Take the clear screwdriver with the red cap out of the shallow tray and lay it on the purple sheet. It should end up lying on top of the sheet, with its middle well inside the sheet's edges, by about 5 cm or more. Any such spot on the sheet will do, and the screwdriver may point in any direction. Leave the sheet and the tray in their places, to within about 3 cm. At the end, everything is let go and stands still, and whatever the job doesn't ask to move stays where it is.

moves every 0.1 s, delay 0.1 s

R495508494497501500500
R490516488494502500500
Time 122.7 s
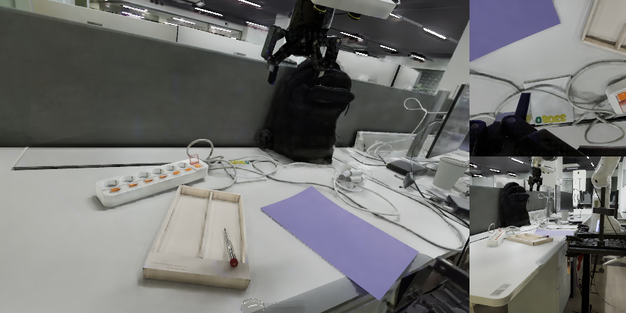C521 R532510379500598522403506476088e580411261

R479535474490503499500
R469550462487504499500
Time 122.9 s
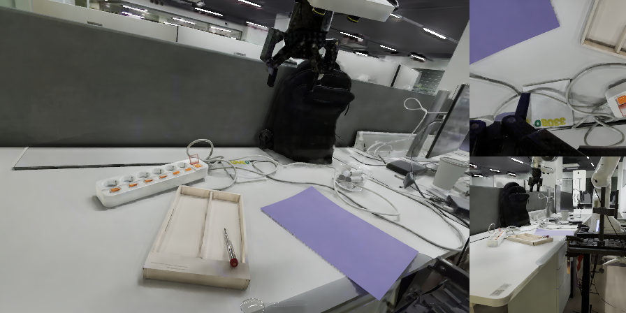C521 R531514377501598519403505476088e579411263

R463563454484505499500
R461568451483505499500
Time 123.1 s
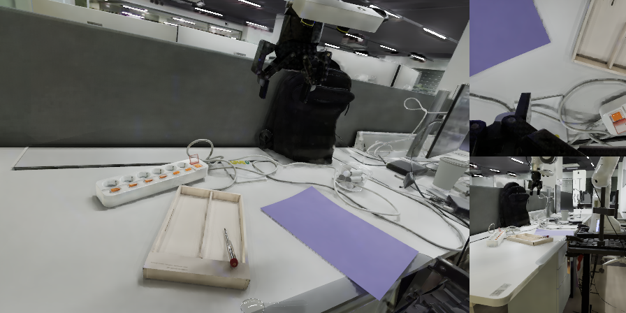C521 R526522370502599512403504477088e577410266

R463571454483506499500
R465573457483507500500
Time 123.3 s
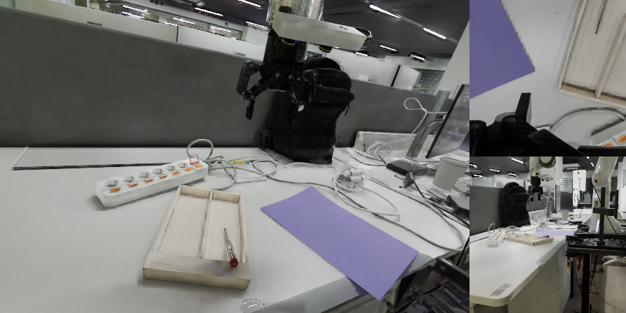C521 R521533362503600502403504478088e574410272

R469572463484507500500
R473571468485507500500
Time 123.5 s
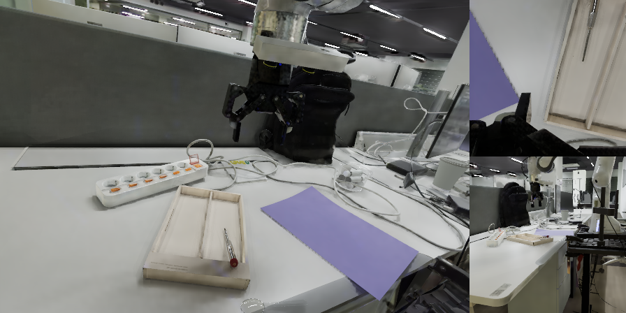C521 R516543356504600494402502480088e570411278

R480562476486506500500
R483554482487506500500
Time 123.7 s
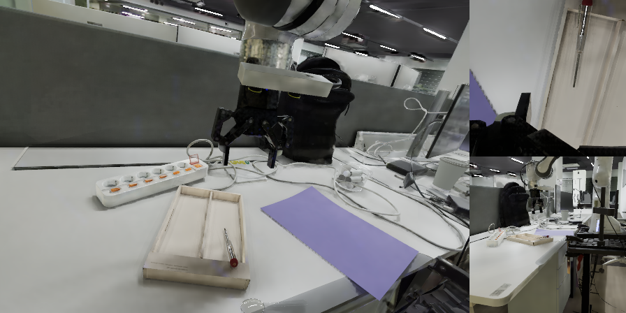C521 R514554350504599486402501482088e566413285

R486539491491505500500
R487527497494504501500
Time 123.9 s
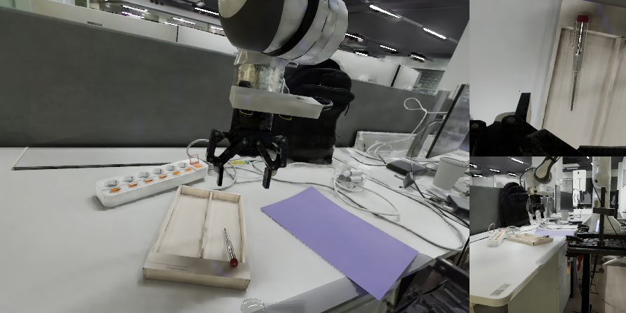C521 R514561348504598480401501484088e563415291

R488514500497503501500
R490505502
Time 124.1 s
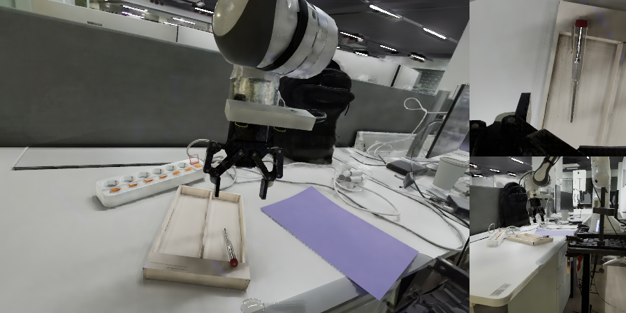C521 R513565347504597478401501485088e561416295

R491500502
R491498502
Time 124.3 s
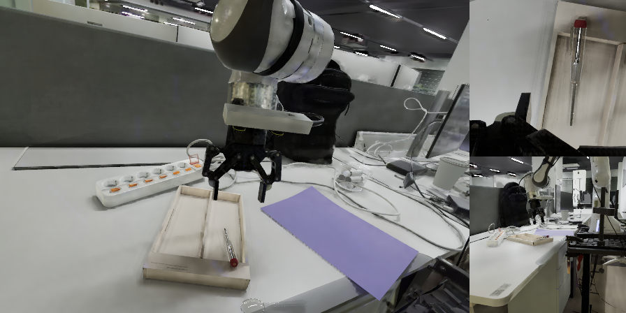C521 R513565347504597477401501485088e561417296

R492498502
R492498502
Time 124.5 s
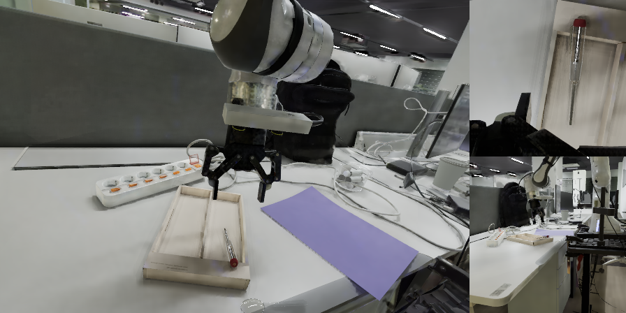C521 R512565347504597477401501486088e561417296

R493499501
R495500501
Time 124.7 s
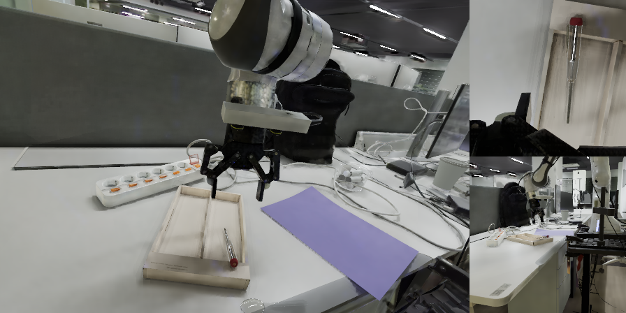C521 R511564348503597477401500486088e561417296

R498501500
hold
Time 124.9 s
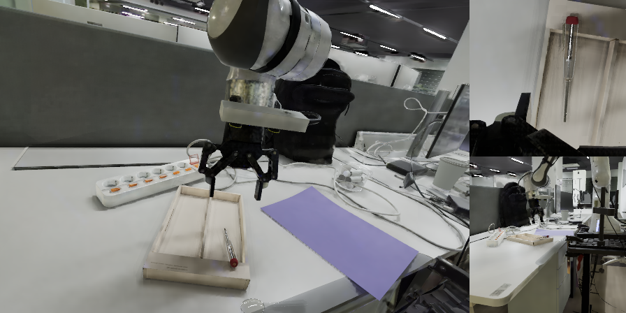C521 R511564348503597477401500486088e561417296

hold
hold
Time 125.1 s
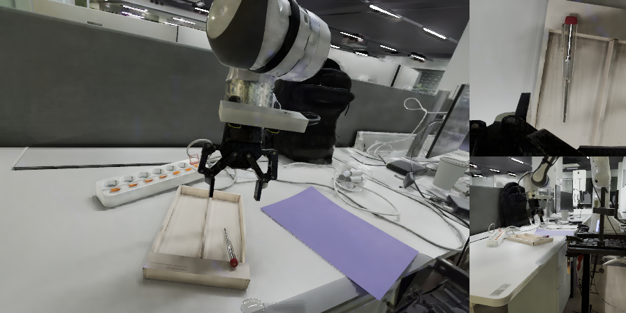C521 R511565348503597477401500487088e561417296

hold
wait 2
R501507496500500500460
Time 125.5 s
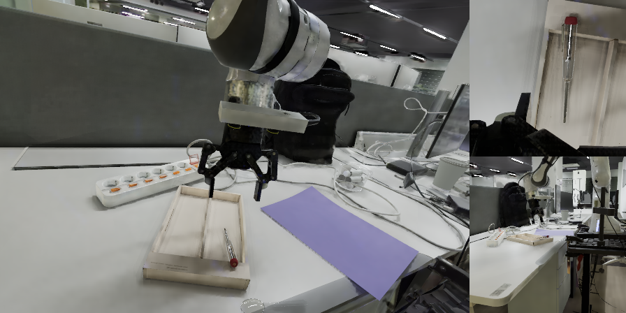C521 R511565348503597477401500487086e560417296

R503515492500500500460
R504528487500500500460
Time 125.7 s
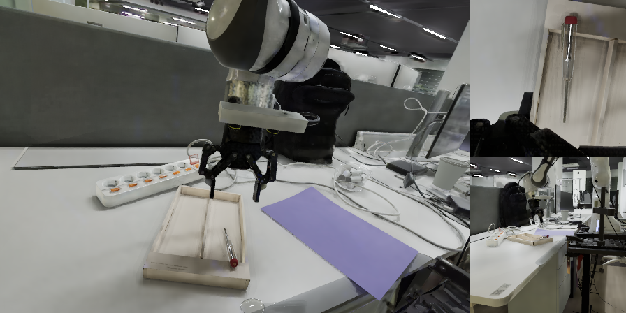C521 R511566347503597477401500487069e560417297

R506538482500500500460
R506541481500500500464
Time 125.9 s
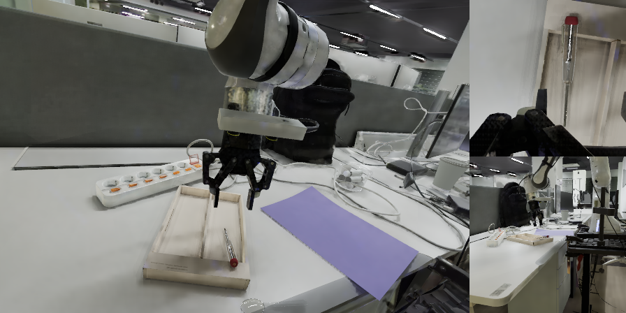C521 R511570346503597478401500487054e559418299

R506541483500500500474
R505536486500500500483
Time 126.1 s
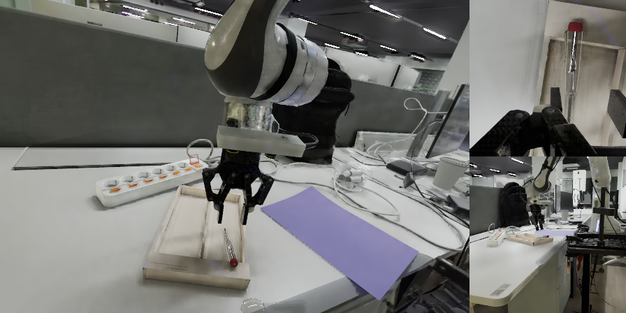C521 R512576344503597478401500487034e557420303

R504531488500500500493
R503525490
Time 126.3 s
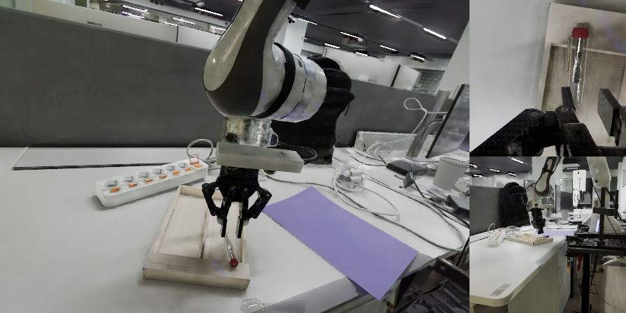C521 R512582342503597477401500487028e555423306

R503520492
R502514493
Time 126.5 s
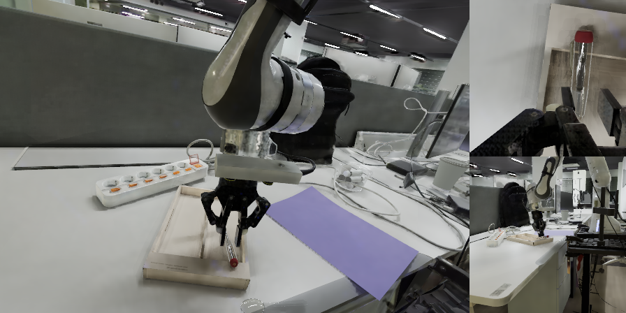C521 R512585341502597477401500487028e553424308

R502509495
R502505496
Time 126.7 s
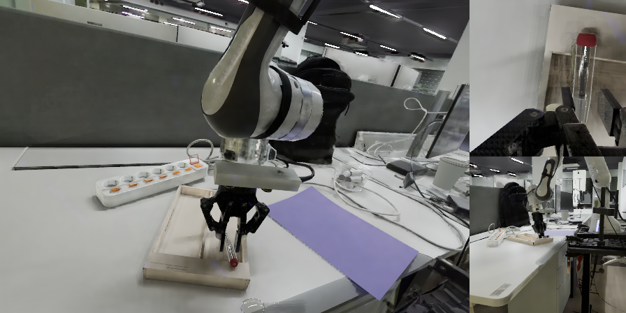C521 R512587341502597477401499487028e553425309

R502502497
R502500498
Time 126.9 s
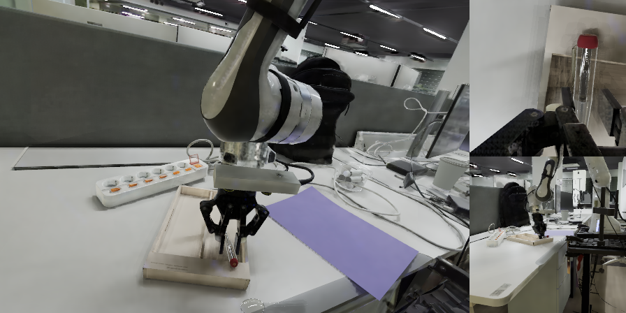C521 R512588341502597477401499487028e552426310

R502499498
R502499498
R502499498
R502499498
R502499498
R503499499
